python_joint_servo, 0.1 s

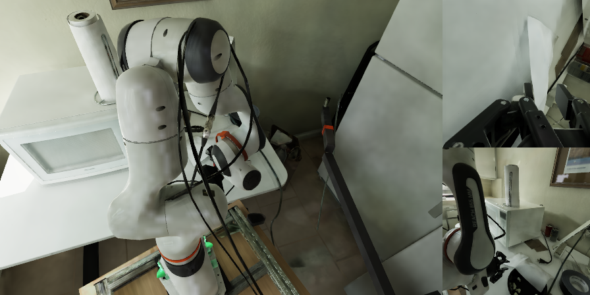R joints -24 19 -34 -158 120 116 -96, 326 -269 68, 85 -2 -53, 52 28 81, 32. Camera -275 27 862, 58 -34 -74, -51 -86 0
arm.servo_j([-0.413, 0.325, -0.596, -2.762, 2.096, 2.024, -1.675])
arm.gripper.move(0.032)

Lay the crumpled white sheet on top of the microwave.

arm.servo_j([-0.403, 0.419, -0.524, -2.678, 2.175, 2.026, -1.662])
